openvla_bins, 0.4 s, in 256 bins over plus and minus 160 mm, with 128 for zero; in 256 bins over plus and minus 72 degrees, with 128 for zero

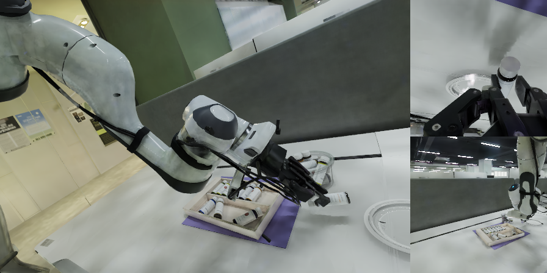R 251 129 433, 81 58 -9, 35 -35 87, 22. Camera 374, -38 -89 -24

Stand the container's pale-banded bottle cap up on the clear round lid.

140 124 116 85 102 140 0
